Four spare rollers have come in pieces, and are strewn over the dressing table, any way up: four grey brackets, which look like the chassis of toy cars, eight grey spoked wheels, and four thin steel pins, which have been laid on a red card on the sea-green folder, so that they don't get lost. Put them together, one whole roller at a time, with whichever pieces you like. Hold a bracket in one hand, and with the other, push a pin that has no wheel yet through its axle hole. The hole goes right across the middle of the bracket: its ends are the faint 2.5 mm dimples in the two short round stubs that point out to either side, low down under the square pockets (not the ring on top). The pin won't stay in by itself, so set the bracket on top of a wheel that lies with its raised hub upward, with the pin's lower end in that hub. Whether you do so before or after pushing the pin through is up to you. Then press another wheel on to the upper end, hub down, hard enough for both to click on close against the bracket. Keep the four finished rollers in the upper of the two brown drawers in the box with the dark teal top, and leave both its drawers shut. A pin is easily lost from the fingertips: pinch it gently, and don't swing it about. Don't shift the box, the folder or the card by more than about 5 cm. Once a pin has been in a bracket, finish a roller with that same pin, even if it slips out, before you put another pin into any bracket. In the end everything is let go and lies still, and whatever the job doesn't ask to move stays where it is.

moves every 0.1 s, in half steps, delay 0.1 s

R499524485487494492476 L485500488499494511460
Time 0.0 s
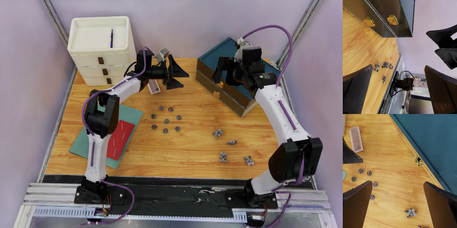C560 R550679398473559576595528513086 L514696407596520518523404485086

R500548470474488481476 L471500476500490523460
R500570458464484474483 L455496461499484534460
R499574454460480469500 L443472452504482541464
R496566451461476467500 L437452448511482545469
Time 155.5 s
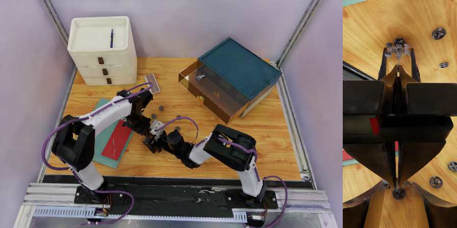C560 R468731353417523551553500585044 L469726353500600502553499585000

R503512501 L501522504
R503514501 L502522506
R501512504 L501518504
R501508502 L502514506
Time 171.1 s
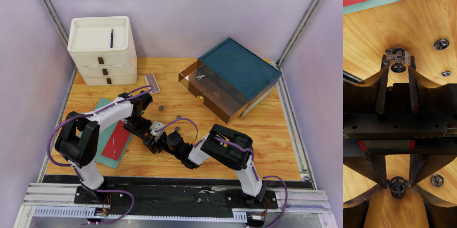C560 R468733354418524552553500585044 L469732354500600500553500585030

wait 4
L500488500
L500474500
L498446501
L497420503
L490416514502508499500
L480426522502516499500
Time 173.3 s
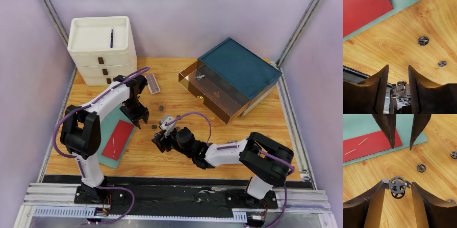C560 R480714350425529559563508577044 L464722365500600500574500567030

R519394523473542514500 L502472506502510499500
R531406529470544512500 L505472507502510499500
R541416532469546509500 L505472507502510499500
R555424542467548509500 L508472506501510497500
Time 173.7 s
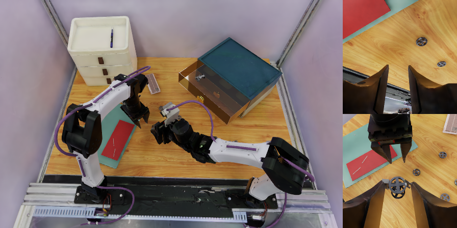C560 R482699354436535568577522560044 L464722366499600500575500566030

R564426552468550511500 L510472503501510497500
R578438562468552511500 L511472502501512497500
R582448565470552510500 L511472502501512497500
R581462563470550510500 L511472502501512497500
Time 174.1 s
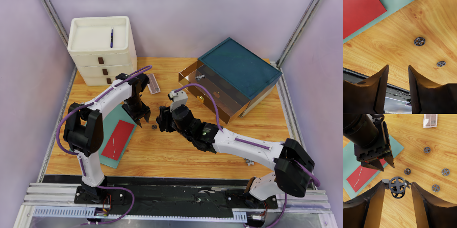C560 R491693362450543575586531540044 L466722367499600500577500564030

R580470561470550512500 L511472502501512497500
R557478542478536510500 L509470501501510497500
R555486542478536510500 L509470501501510497500
R554492547477538508500 L511470501501510497500
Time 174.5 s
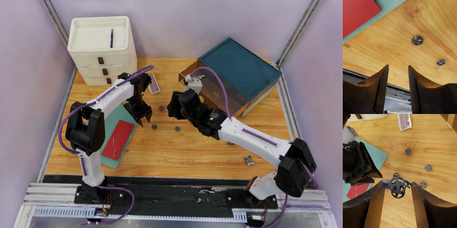C560 R501690370464551578591538517044 L467723367499600500579500562030

R563490561474542509500 L513472500501510497500
R572486568472546512500 L513472502501510497500
R573486566472548512500 L513472502501510497500
R569490559470546512500 L511472502501510497500
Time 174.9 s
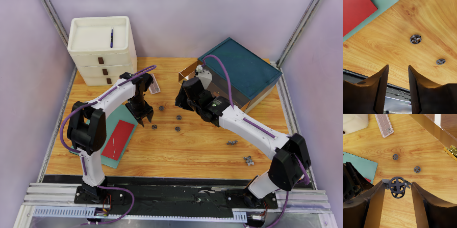C560 R512690381479561577590542492044 L468723367499600500580500560030

R546494535478532510500 L509470501501510497500
R548496534477530508500 L508472499502510499500
R553494537475532508500 L511470501501510497500
R552488546476534510500 L537476504501512497508
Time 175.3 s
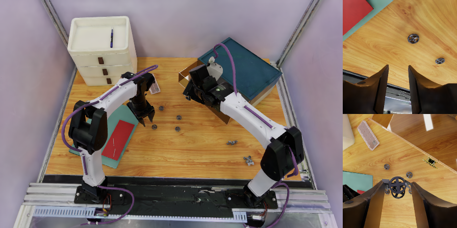C560 R519690388490569571586542472044 L470723368499600500582500558030

R554488545478534510500 L563482506501512497508
R549494532477532508500 L587488506501512497506
R533494516483522506500 L571486503501508497500
R525492510487518505500 L569486504
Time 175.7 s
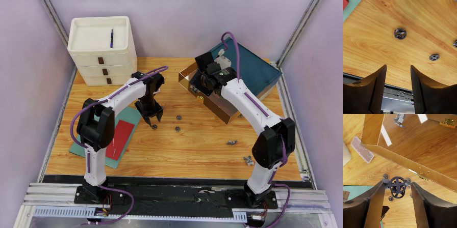C560 R527690397498576565579542454044 L481725368500600500586500551038

R523492507489516504500 L568484506501500497500
R524488513491516503500 L582486510501502497500
R519488512493514505500 L569486504
R521490512492514503500 L561502498
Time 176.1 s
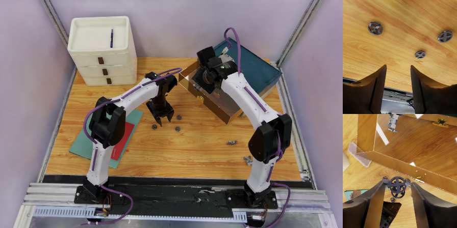C560 R530690399501579561575540447044 L493728370500600501588499548038

R521490512492514503500 L550512498500500500500
R520488514492514503500 L550518504499500498500
R522488514492512503500 L551516508
R523490511492514503500 L539512508
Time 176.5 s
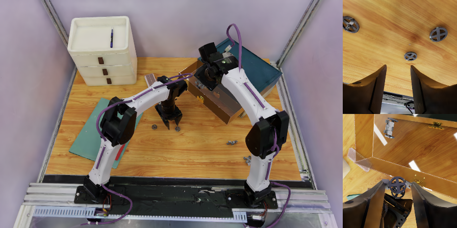C560 R532690401504581558571538442044 L499735368498600498588503547038

R523490511492514503500 L527504512504500494500
R520490510492514503500 L519498512506498494500
R520492508492512503500 L515498512506498494500
R516492503494510502500 L511496507
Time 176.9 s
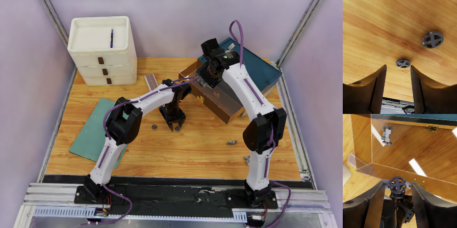C560 R535690404506583555568537437044 L502739370499600500588501547038

R515492501494508502500 L508496504
R516490505494510502500 L505494502
R516488509494510502500 L504496501
R518490511494512502500 L502496499
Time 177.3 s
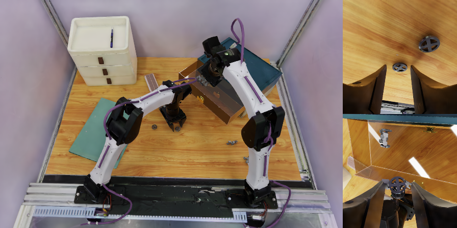C560 R536690405507585553565536434044 L503741370500600500588500547038

R519492506494512502500 L502496499
R515494499496508501500 L504492501
R511492496498506501500 L504492501
R507490495 L504492501
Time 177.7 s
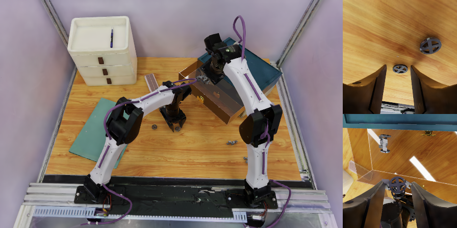C560 R538690406508586551563535431044 L502741370500600500588500547038

R505490496 L504492501
R505490496 L504492501
R505490496 L504492501
R506488498 L504492501
R504488499 L504492501
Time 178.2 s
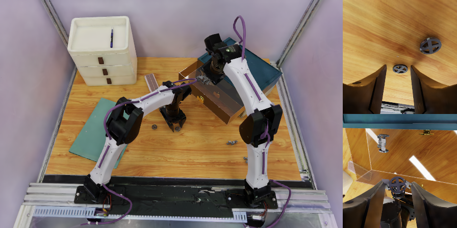C560 R538690406508586550562535430044 L502741370500600500588500547038

R504490501 L504492501
R503496501 L504492501
L503492501
L503492501
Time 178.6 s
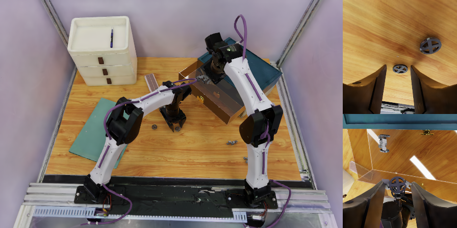C560 R538689406508586550562535430044 L502741370500600500588500547038

L504492501
R506528506 L503492501499500498494
R513556513 L503492501499500498494
R512556511 L503494501500502500488
R513558514 L503494501499502498488
R508546525511498502500 L503494501499502498488
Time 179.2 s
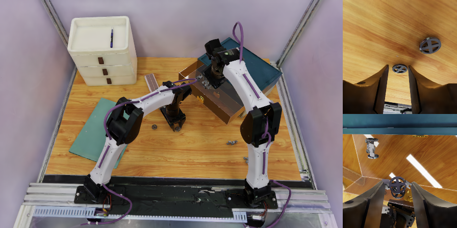C560 R541700406511588546561530427044 L503741370500600501588500547025

R505532520511496502500 L500496500500500500488
R504530518510496503500 L500496500500500500494
R500524519511494502500 L500498500500500500494
R498530511510494503500 L500498500500500500494
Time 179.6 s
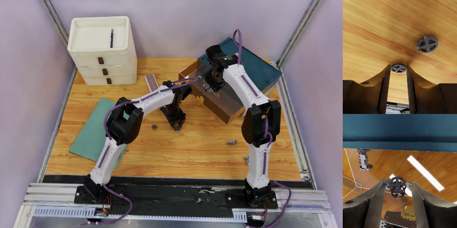C560 R542708409511588547560532426044 L503740370500600501588499547024

R498534505507492502500 L499498498500500500504
R495516504507492502500 L497470499
R493498505510492503500 L497442497
R494492502507494502500 L497414491501502496500
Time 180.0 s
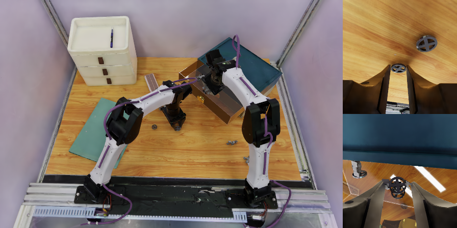C560 R542713410511587548560533427044 L504738371500600501588499547024

R497492497504494501500 L493400481501504491500
R498492494504494501500 L488416477501504491500
R498492494504494501514 L490420478507508477500
R498494494503494501510 L493430479510512463500
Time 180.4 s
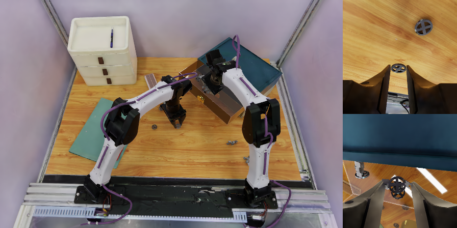C560 R542713410510586549560534428046 L504729369504600501588496547024

R497494497503496501508 L492444475513514453500
R497494499 L501448489519516445500
R494466494 L508454504521514444500
R490438491 L512456511522514448500
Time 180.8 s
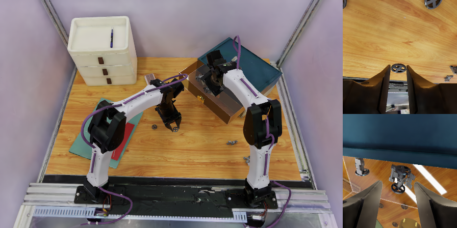C560 R542712409509586550561535429055 L500725362521598501589480542024

R487412487 L516460509521514450500
R490416491 L514468510519512462500
R487418481 L511466507519510462500
R484428467493500498500 L511462507520510459500
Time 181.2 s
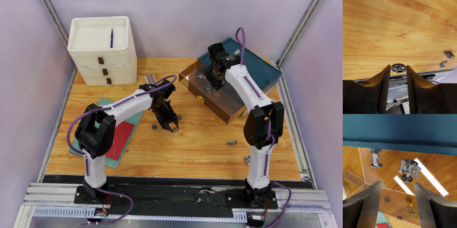C560 R542700410508584553561538431055 L501723361537593504586465538024

R479424465490500497500 L504462501519510457500
R474440460501490497500 L504454499523512450500
R472474450508480497500 L506448498525516443500
R472512442511470494500 L507448495525518438500
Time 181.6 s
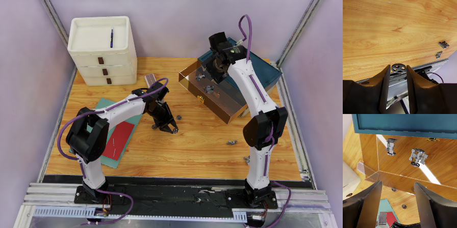C560 R539688405505583556564540434055 L500722357552585505580450534024

R466502450523462498500 L511444494528518435500
R455478469537456504500 L513442494530518433500
R450472477542454506500 L511440490530520433500
R447472480544452506494 L510436492532520432500
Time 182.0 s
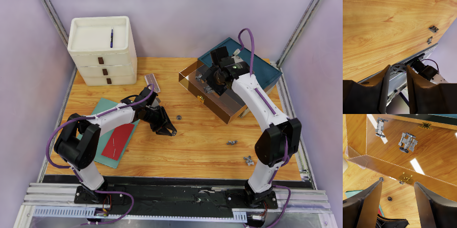C560 R537689394496578563575544450055 L500719354571570506566431528024

R443474482542450505494 L510434492532520434500
R445478481542450505488 L507436491531518436500
R444478479542450505491 L507434489530518439500
R445480475542450505493 L505434490528516442500
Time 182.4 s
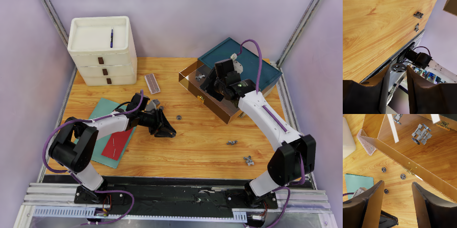C560 R533688387479566573582552476042 L500717351586551505549415519024

R444478473542450505500 L501434489528514446500
R443478471542448506500 L499438490525512449500
R445480468542448506500 L497442491524512454500
R444484466542448505500 L496448489523512456500
